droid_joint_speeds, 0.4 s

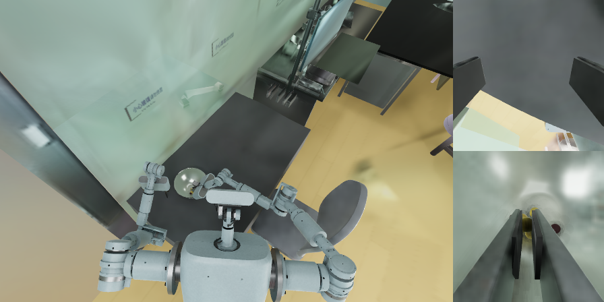R joints 13 108 16 -42 57 51 -14, 515 221 53, 20 52 -83, 93 -36 1, 8. L joints -155 -89 101 -112 -6 132 -15, 443 415 110, -4 0 -100, 1 -100 0, 88. Camera -125 16 1444, 56 1 -83, 6 -100 3

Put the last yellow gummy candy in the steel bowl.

[-0.02, 0.04, 0.01, 0.10, 0.00, -0.05, -0.06, 1.00, 0.00, 0.00, 0.00, 0.00, 0.00, 0.00, 0.00, 0.01]
